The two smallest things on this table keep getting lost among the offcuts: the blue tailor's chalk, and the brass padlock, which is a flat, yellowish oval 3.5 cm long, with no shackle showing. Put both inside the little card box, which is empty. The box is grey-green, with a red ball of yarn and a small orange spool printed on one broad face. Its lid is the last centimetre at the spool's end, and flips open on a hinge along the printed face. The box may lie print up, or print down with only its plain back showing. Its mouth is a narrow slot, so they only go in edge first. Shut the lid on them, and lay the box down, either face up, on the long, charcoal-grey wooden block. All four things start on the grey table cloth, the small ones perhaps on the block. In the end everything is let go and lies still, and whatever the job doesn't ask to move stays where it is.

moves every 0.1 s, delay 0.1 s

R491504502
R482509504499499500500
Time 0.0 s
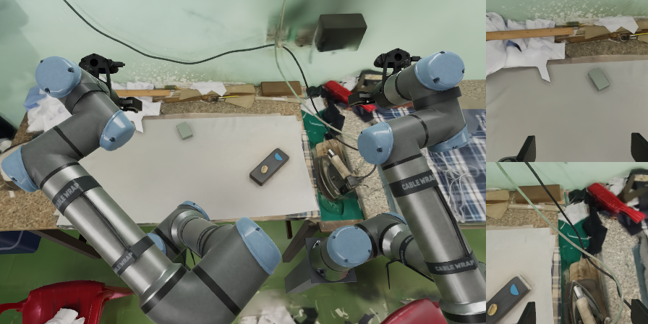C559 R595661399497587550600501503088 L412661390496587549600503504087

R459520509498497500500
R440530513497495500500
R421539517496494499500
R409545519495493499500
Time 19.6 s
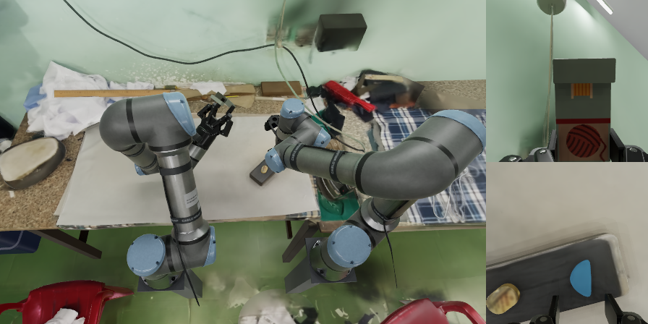C559 R543757406500600499584500554046 L490680418558449563573500432048

R498511503
R499507501
R500504500
hold
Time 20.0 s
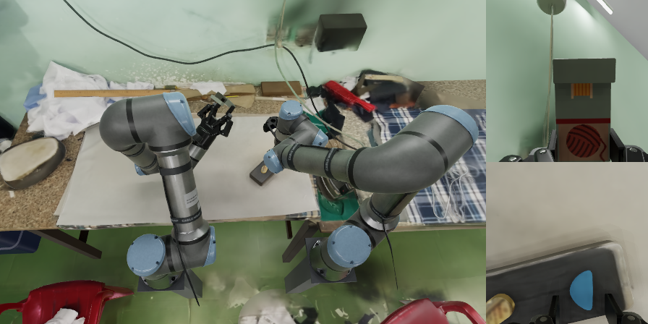C559 R543759407500600499584500555046 L490680418558449563573500432048

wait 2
R500501500
R500502500
R500502500
R500503500
R500503500
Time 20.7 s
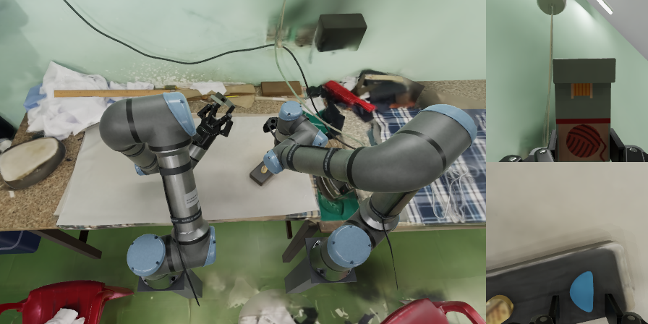C559 R543760407500600499584500555046 L490680418558449563573500432048

R499503500
R499503500
R499503500
R500503500
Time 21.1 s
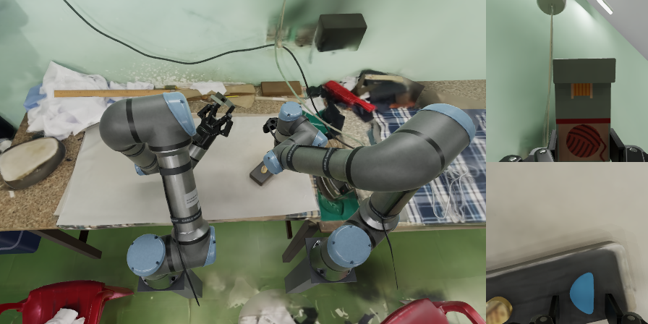C559 R543760407500600499584500555046 L490680418558449563573500432048

R500503500
R500500500
R500500500500500500495
R500499500500500500495
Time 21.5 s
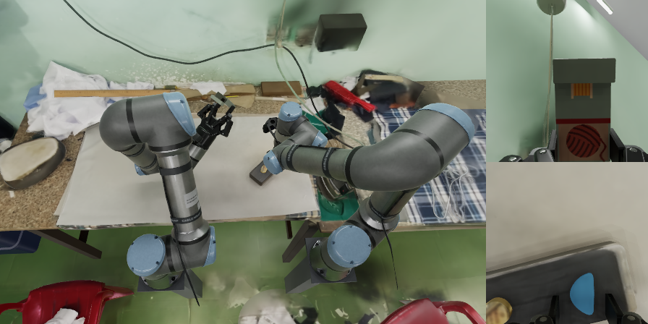C559 R543760407500600500584500555046 L490680418558449563573500432048

R500498499500500500495
R501497499
R501495499
R501495499
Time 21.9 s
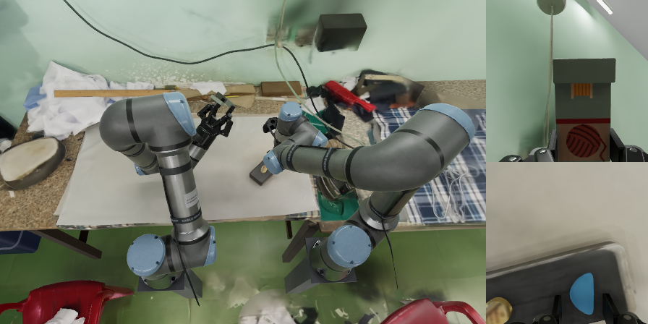C559 R543760407500600500584500555042 L490680418558448563573500432048

R500495500
R500496500
R500497501
R499497501
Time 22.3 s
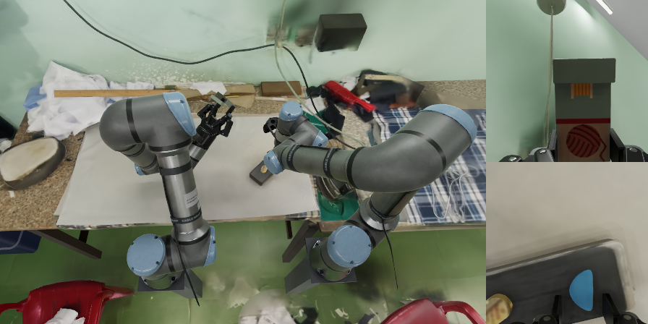C559 R543759407500600500584500555042 L490680418558448563573500432048

R499498501
R499498501
hold
hold
hold
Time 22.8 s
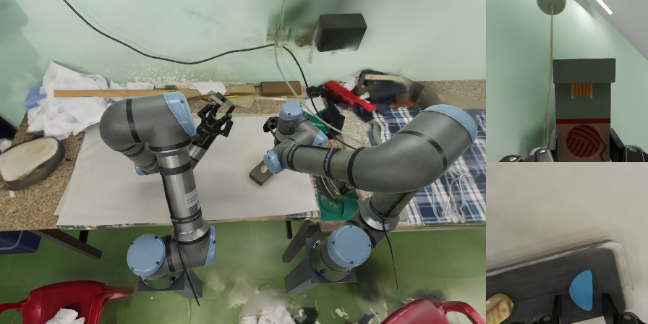C559 R543759407500600500584500555042 L490680418558448563573500432048

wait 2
R500501499
R500502498
R500502498
R500502498
R500502498500500500460
R500501499500500500460
R500501499500500500460
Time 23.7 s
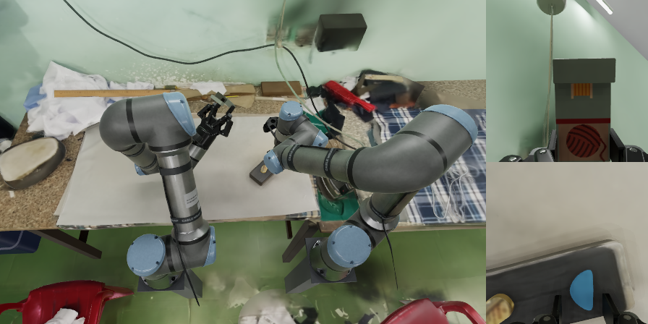C559 R543759407500600500584500555042 L490680418558448563573500432048

hold
R500501500500500500467
R500500500500500500479
R500500500500500500479
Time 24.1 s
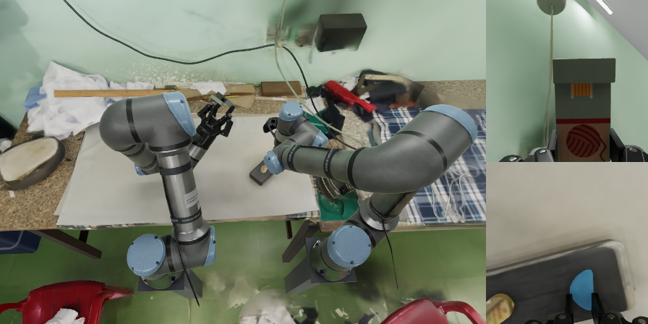C559 R543759407500600500584500555021 L490680418558448563573500432048

R500493500500500500479
R500487500
R498468501499502499490
R496451504498505499490
R488433509494514496490
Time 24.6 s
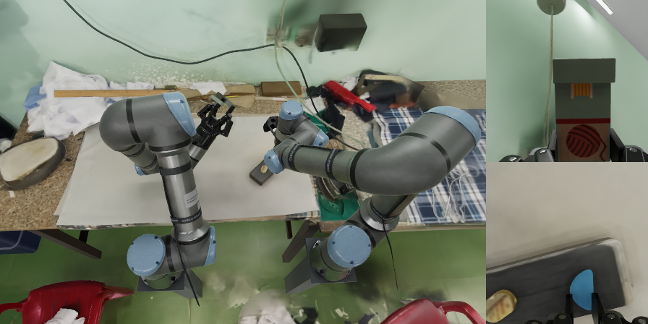C559 R542755407500600499584500554021 L490680418558448563573500432048

R480419513490523495490
R471408516484533493490
R464401519480540492490
R458398518476544492490
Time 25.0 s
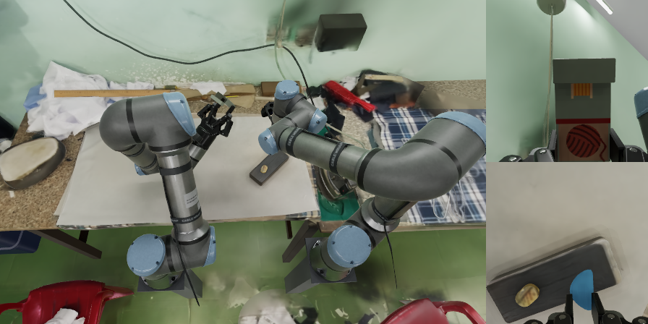C559 R536733411503599487595501532021 L490680418558448563573500432048

R455396517473546493490
R451396515471545496490
R448396513469544498490
R445396511468542501490
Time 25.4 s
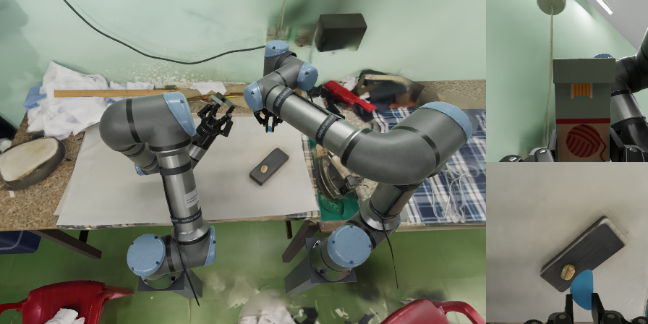C559 R525711415498594467600501499021 L490680418558448563573500432048

R443397509467540504490
R441397507466538507490
R439398505466537510490
R437399503466535513490
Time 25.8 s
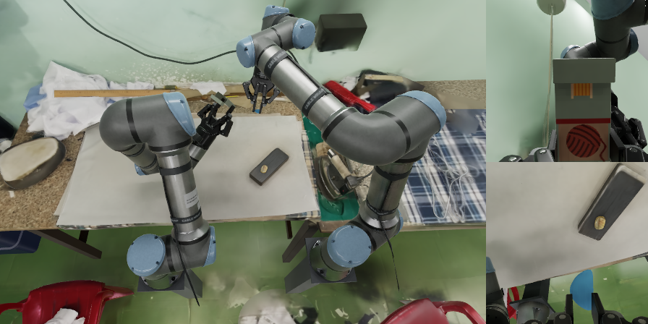C559 R509684417476579444592501462021 L490680418558448563573500432048

R435399501466533515490
R435410496469529516490
R436420492472526517490
R442448483479520513490
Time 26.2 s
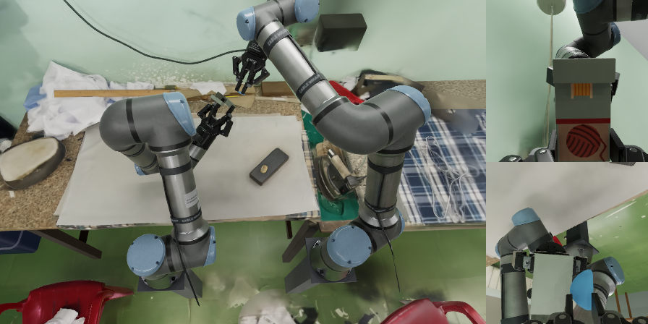C559 R493662417451558435580500440021 L490680418558448563573500432048

R447471475485514510490
R458490472491508506490
R467501473495504504490
R479504480497502502490
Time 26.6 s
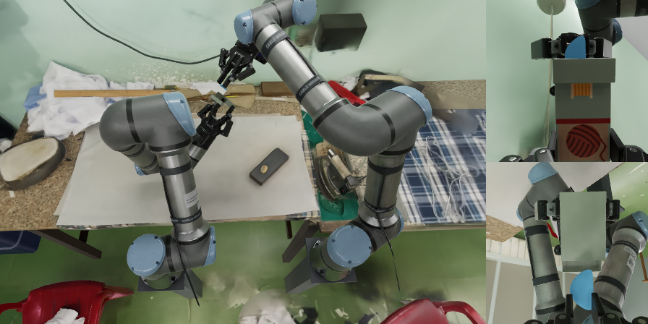C559 R483657412441548435574499433021 L490680418558448563573500432048

R488504487
R494502493
R497500496
R499499498
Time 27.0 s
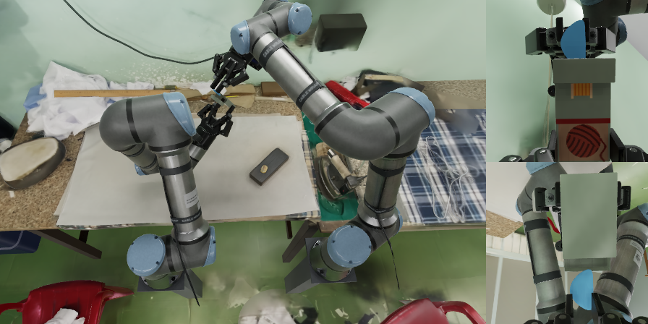C559 R479659409441547435574499432021 L490680418558448563573500432048

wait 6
R501502501
R502505502501500500490
R503510504
R505516506501501501490
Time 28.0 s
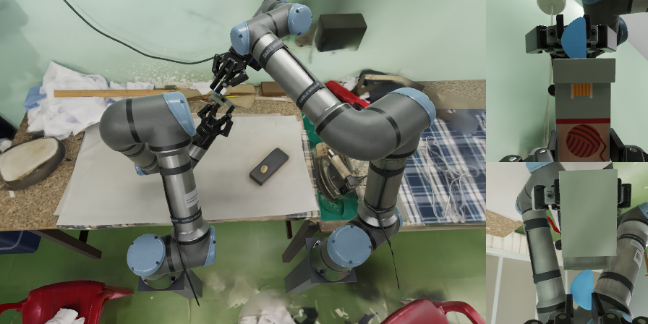C559 R479659409440547435573499432021 L490680418558448563573500432048

R506519508
R507521509
R506518508
R505516506
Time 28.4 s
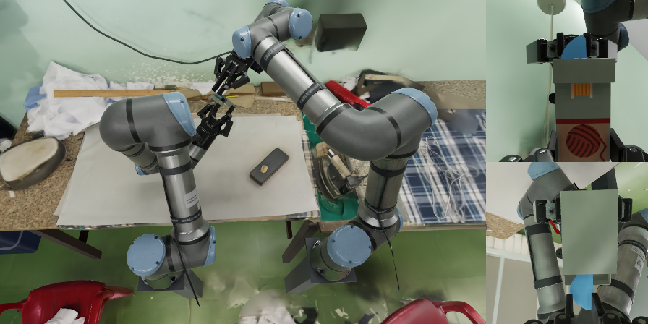C559 R481663410440547436573500432021 L490680418558448563573500432048

R503512505500500500518
R502509504500500500518
R501506503500500500518
R501505502500500499518
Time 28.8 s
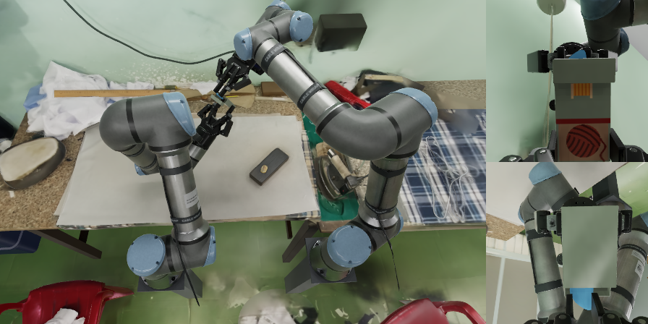C559 R482665411439547436573501432021 L490680418558448563573500432048

R501504501500500499517
R501503501
R500503501
R500502501
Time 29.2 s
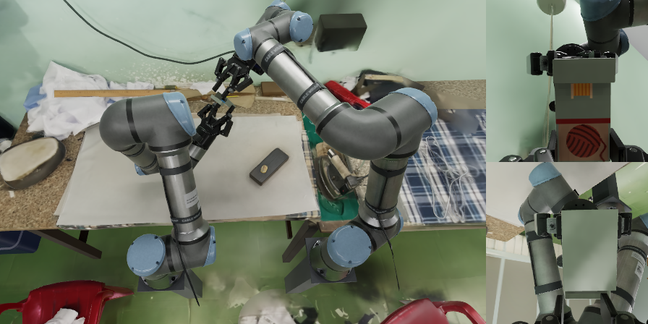C559 R482666411440548436573500432038 L490680418558448563573500432048

hold
hold
hold
hold
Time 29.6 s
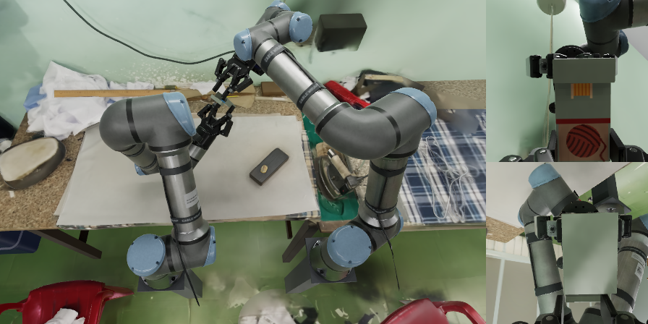C559 R482666412440548436573500432038 L490680418558448563573500432048

hold
R503493502
R506487504
R519484509502500498500
R530484513505500496500
R546503517512500489500
R558522519519500484500
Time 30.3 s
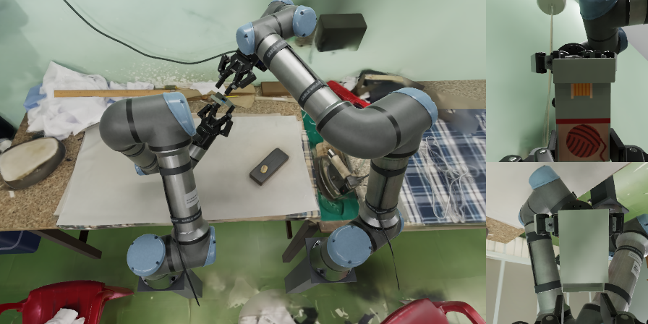C559 R487663414441551437573500432038 L490680418558448563573500432048

R566544515525500479500
R570561511529501475500
R567576502531501473500
R563584495532502473500
